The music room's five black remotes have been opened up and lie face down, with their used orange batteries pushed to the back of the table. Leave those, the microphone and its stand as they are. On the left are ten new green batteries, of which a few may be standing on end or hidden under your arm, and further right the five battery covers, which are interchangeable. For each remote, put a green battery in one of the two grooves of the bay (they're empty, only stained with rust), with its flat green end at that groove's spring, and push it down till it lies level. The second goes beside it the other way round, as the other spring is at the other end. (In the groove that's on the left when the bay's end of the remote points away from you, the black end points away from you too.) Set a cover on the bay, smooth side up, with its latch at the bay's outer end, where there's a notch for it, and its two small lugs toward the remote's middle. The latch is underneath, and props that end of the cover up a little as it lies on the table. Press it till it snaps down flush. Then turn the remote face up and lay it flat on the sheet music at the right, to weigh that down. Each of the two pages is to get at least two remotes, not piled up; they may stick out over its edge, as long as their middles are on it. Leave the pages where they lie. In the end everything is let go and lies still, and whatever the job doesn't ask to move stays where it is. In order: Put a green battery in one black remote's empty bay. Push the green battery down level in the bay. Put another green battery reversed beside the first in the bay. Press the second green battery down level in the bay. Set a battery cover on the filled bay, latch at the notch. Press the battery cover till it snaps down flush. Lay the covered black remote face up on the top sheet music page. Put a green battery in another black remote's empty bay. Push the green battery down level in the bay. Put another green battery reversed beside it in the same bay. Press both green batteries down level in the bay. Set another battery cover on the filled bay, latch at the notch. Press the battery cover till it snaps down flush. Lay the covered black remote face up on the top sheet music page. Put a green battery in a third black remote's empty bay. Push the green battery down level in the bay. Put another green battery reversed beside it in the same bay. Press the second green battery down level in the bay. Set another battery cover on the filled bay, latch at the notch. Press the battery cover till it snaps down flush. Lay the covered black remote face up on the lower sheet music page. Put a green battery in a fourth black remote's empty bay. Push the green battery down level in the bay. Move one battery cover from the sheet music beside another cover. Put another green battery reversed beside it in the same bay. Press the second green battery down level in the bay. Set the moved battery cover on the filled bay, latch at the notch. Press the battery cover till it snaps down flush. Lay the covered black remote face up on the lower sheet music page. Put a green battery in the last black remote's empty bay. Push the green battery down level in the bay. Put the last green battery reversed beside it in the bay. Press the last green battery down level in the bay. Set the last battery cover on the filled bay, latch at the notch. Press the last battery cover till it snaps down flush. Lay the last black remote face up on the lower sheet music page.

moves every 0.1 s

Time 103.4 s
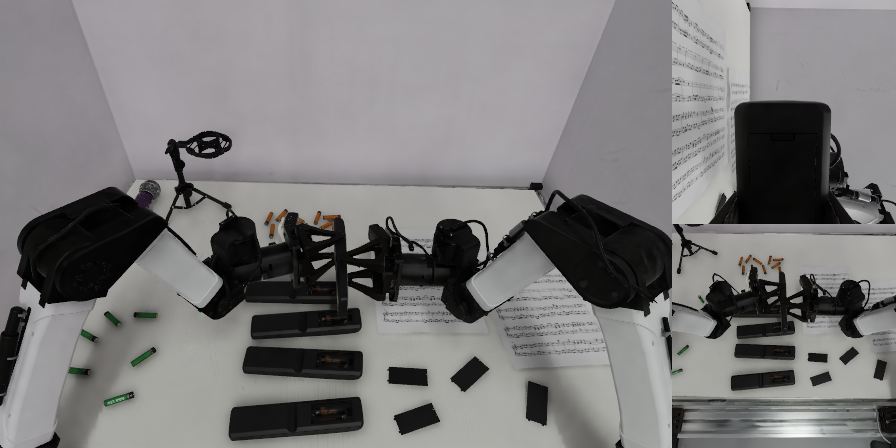C541 R501635373400502502498400502048 L502634387594501533501400502051

R500498500 L500501500500500500532
R501497500 L500501501500500500524
R501497500 L500503500
R501497500 L500504500
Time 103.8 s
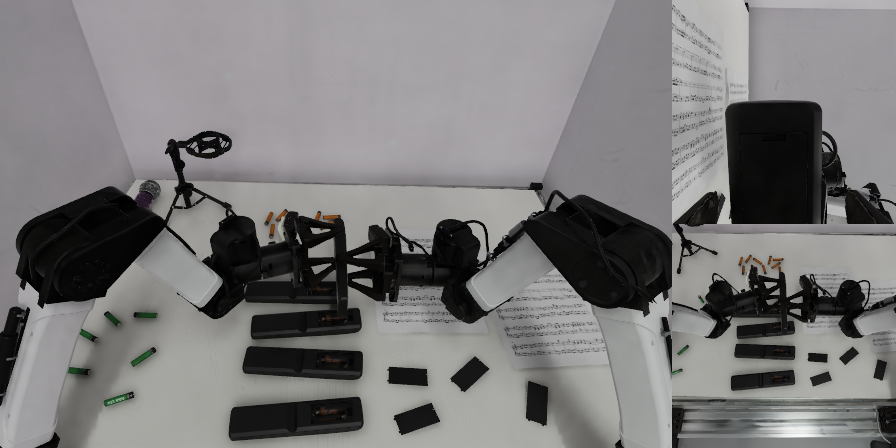C541 R501635373400501502499400503048 L502634387594501533500400501078

R500498500 L500503501
L500503501
L500503500
L500504500
L500504500
L500504500
L500504500
L500504500
L500504500
L500504500
L500504500
L500504500
L500504500
L500504500
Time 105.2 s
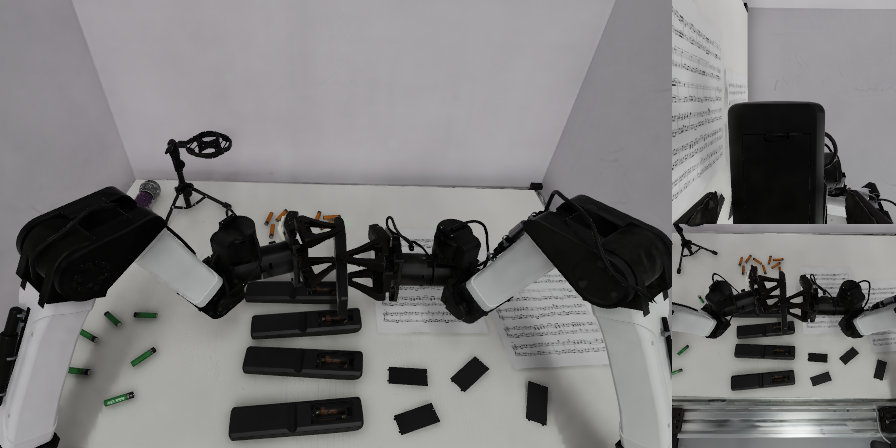C541 R501635373400501502499400502048 L502633387594501533500400501078

L500504500
L499502500
hold
hold
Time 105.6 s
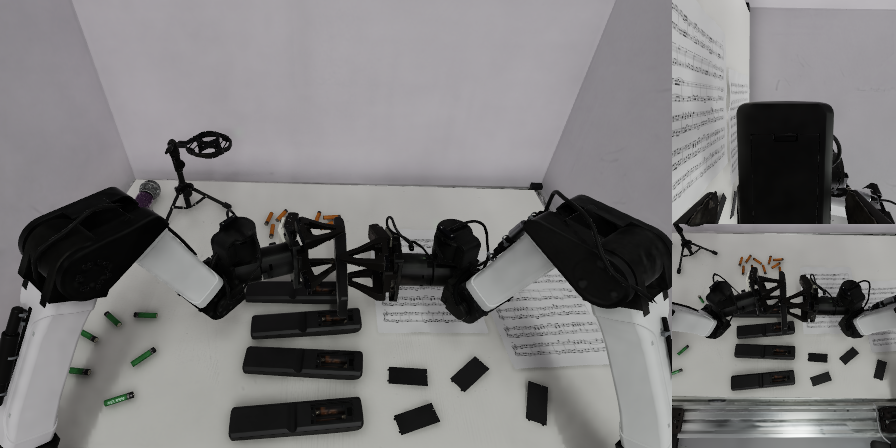C541 R501635373400501502499400501048 L502634387594501533501400502078

hold
L496490498502500499500
L492481497504500498500
R503492500502500499490 L479482492504500498500
R506484500504500499490 L466483487504500498500
R520487503504500492490 L460487486503500501500
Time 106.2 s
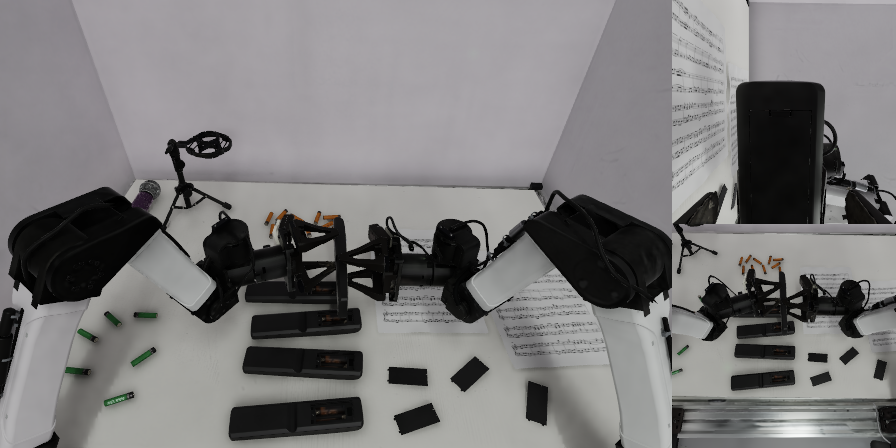C541 R501635373400502502498400500048 L498634384595501531501400502078

R533489504503499486490 L459489491504499503500
R546493506503499481490 L464491495505499509462
R552502504501498477490 L467497495505500515462
R542512497497497478490 L473502496504500516476
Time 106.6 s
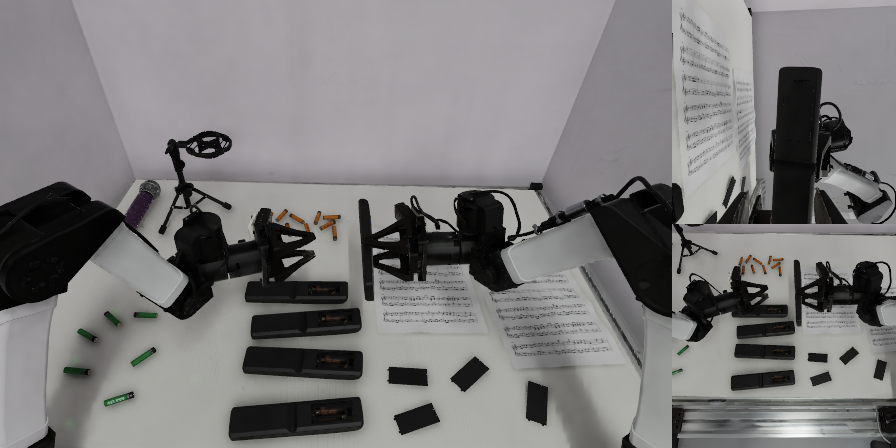C541 R514630379402517508482402493048 L489630384594505533506400497041

R540516493495495478490 L471508496503500520500
R541513491494494478490 L469517495502500523500
R538508491495495481490 L470521494500500522500
R541507492494495481490 L467519494501500522500
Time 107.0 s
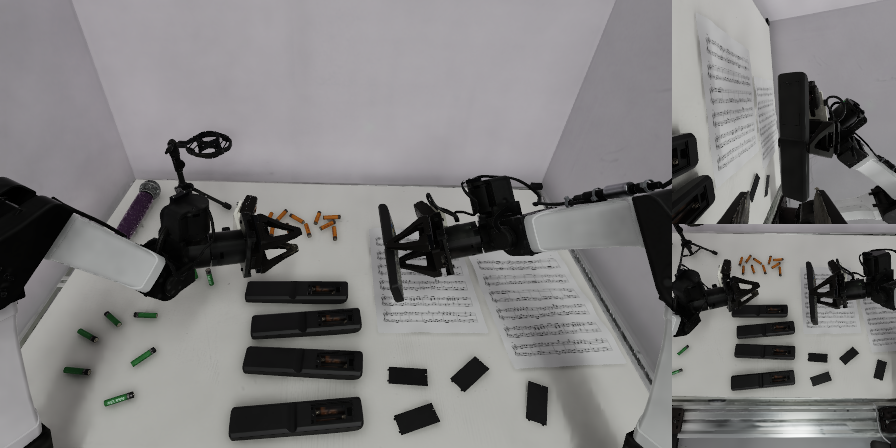C541 R526634381407537506463407494048 L482629385592518534522403491041

R543510492493496480490 L467519493502500523500
R540512491492496481490 L468518493502500521500
R543511492492497480490 L467513494504500522500
R546513492491497479490 L466510497505500522500
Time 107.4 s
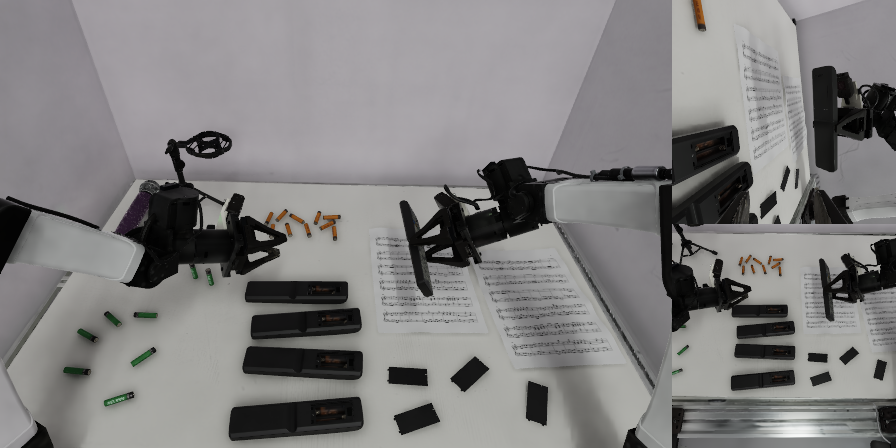C541 R538634384415553507447416492048 L474632384588533535539409488041

R540513491490498481490 L469508498505500520500
R543512492490498481490 L467504501508500520500
R544512491489498480490 L466502502510500521500
R539510491490498482490 L469502501509500519500
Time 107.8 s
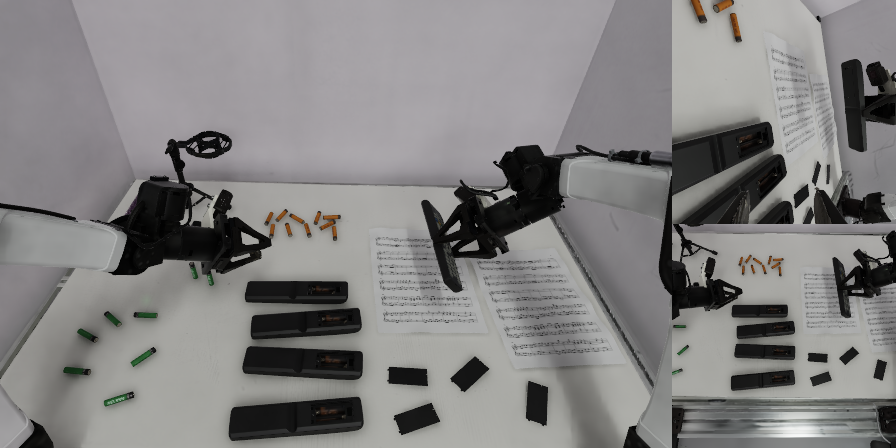C541 R550635387427568507432427493048 L466633384582545537553417482041

R542509492490499481490 L468499502510500519500
R544509491490499481490 L467498502511500519500
R540508491490499483490 L469498503510500517500
R543508494491500482490 L467497503512500518500
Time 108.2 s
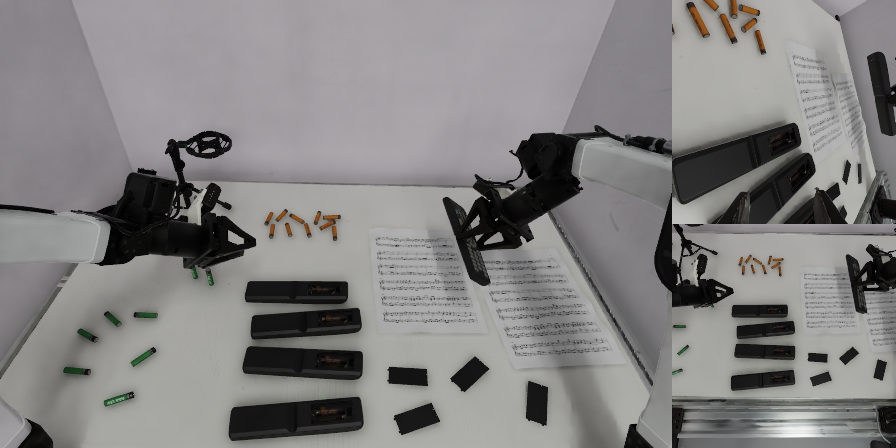C541 R562636391440580508420441493048 L459633385575553541565428475041

R544508494491500481490 L467496503513500518500
R539507493491500483490 L469496502512500517500
R541510495492501483490 L468495503513501517500
R543513496492501482490 L467496503514501517500
